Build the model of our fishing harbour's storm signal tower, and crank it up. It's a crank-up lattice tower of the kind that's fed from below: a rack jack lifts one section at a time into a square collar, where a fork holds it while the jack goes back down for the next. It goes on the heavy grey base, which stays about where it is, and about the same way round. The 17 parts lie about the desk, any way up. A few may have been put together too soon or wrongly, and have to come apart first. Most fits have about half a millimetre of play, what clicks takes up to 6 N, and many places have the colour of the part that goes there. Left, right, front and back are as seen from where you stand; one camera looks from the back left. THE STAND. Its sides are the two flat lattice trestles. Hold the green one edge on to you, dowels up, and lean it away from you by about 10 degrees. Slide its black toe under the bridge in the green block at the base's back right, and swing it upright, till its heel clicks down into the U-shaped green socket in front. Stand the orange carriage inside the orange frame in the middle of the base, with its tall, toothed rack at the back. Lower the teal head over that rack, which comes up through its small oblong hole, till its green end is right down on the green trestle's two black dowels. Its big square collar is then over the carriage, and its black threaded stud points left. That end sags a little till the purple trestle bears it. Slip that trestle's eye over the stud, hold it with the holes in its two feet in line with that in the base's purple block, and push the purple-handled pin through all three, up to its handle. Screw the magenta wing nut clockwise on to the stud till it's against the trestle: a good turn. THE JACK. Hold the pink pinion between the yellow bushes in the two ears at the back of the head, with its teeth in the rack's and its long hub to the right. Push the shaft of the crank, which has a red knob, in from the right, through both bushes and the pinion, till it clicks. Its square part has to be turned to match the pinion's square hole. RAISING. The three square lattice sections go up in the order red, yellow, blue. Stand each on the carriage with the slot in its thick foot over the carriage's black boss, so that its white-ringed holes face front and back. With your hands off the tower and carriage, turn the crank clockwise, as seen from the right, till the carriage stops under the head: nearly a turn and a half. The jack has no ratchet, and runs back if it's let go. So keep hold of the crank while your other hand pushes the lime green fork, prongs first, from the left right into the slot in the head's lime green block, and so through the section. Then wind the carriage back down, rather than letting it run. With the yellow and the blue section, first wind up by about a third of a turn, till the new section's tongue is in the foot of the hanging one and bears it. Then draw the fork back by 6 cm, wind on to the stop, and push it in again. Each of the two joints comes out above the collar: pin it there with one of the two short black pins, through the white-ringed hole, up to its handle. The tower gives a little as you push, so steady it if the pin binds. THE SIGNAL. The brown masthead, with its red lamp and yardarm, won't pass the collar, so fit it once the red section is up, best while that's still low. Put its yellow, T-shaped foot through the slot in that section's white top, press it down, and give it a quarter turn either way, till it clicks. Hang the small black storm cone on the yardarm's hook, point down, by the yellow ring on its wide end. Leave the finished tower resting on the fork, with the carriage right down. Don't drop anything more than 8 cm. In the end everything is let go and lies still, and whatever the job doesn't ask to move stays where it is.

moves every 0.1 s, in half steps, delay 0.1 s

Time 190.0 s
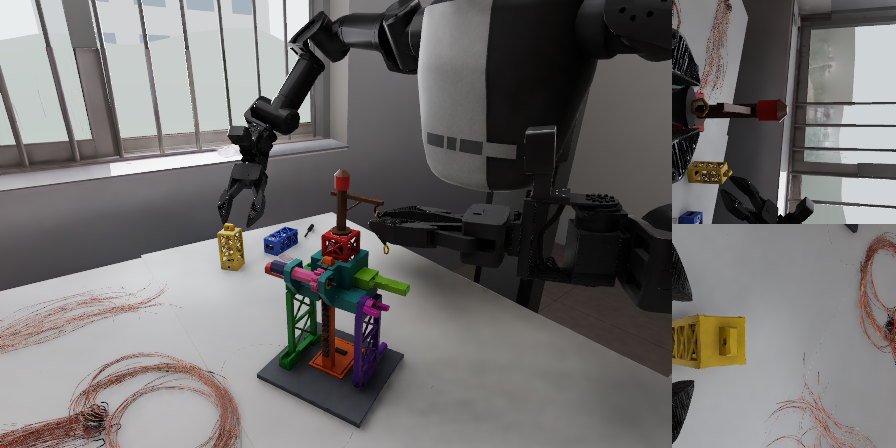C522 R439597476485571431403501522060e498486549 L516552377412507548548502588031e646508334

L500500500
hold
hold
hold
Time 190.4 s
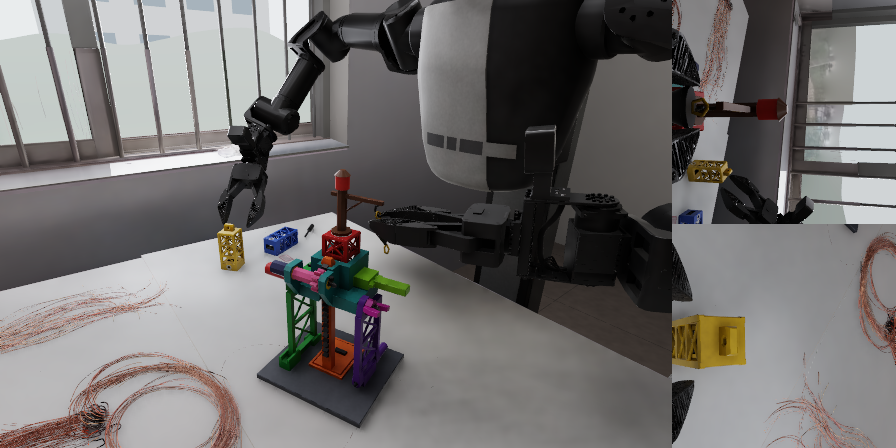C522 R439597476485571431403501522060e498486549 L516552378413507548548501588031e646508334

hold
L502504496501498502490
L503506495501494502490
L506510498
L507510502
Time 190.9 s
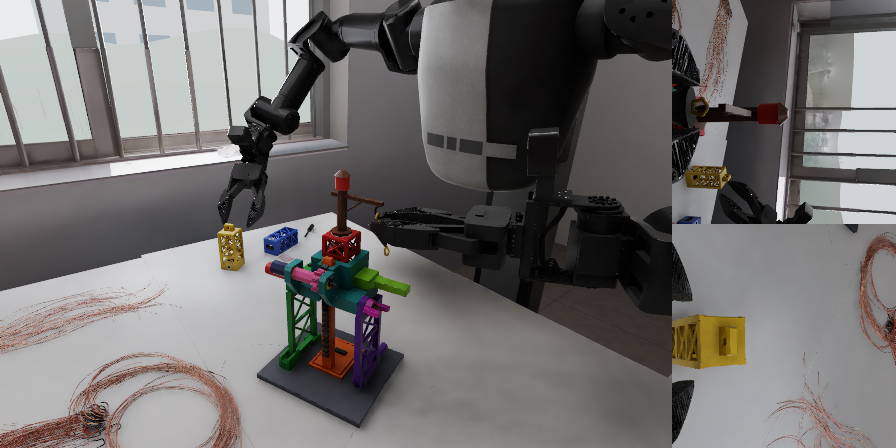C522 R439597476485571431403501522060e498486549 L516552377411506546546501589031e647509334

L504512499
L504512499
L503510500
L503510500
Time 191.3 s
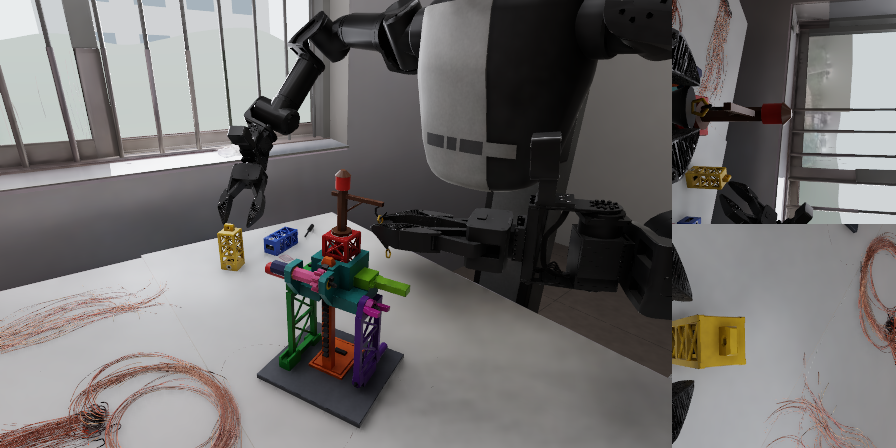C522 R439597476485571431403501522060e498486549 L516553376411506545546501589031e647509334

L500500500
hold
L503500500
hold
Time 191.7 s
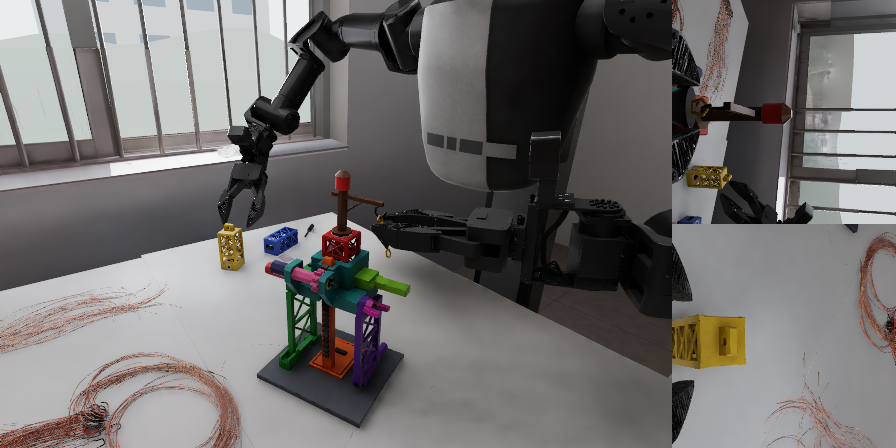C522 R439597476485571431403501522060e498486549 L516553376411506546546501589031e647509334

hold
hold
hold
L500500500501500502518
L500500500501500502518
